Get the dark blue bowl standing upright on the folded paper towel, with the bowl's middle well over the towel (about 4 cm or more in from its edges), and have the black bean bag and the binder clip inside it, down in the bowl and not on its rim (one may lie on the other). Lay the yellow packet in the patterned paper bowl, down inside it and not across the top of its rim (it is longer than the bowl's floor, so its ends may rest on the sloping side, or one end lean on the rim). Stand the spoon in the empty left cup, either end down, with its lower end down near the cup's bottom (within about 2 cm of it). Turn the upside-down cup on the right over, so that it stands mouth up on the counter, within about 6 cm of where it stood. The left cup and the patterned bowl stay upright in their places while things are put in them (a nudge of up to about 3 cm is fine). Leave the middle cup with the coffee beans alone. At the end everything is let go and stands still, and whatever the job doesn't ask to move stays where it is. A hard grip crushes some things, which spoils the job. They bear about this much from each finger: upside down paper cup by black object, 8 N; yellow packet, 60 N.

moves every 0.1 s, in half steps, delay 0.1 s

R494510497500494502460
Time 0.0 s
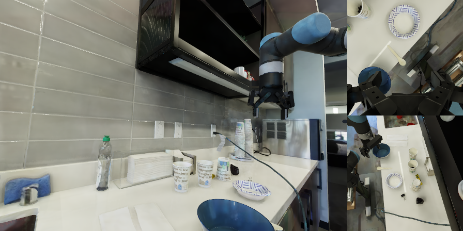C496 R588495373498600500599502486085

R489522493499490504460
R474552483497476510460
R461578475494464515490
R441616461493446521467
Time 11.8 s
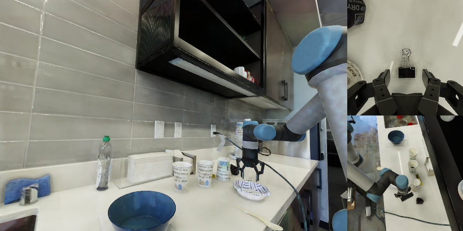C496 R608572440500600499585500448056

R500514498
R500510498
R500506498
R500506498500500500460
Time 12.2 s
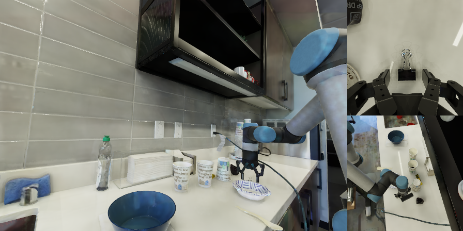C496 R608574440500600499585500448056

R500504498500500500460
R500504500500500500460
hold
R500502500500500500460
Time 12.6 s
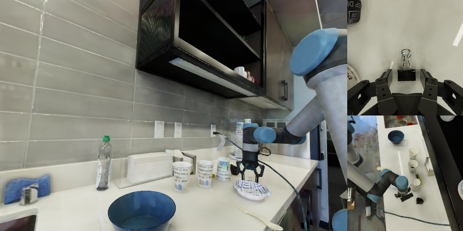C496 R608574440500600499585500448035

R500500500500500500464
R500500500500500500470
R500500500500500500470
R500492498500500500470
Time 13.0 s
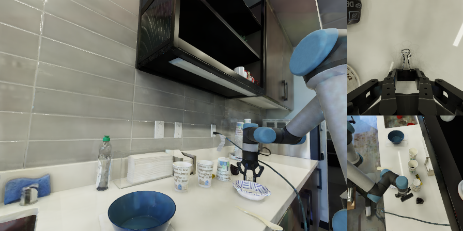C496 R608574440500600500585500448029

R498484498
R484466488
R471450479
R445428460
R420412443
R387408419
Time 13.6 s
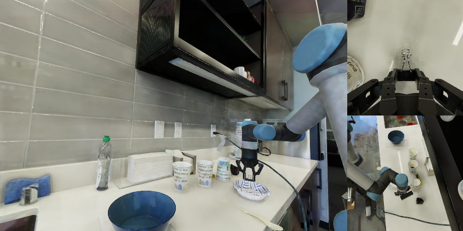C496 R603569436500600499585499447029

R361406400
R338416383
R325424370
R318438363
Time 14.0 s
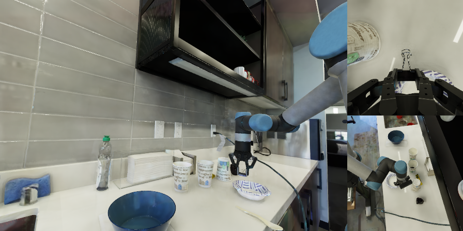C496 R586559425500600499585500447029

R313450358
R311460356
R309466354
R306470353
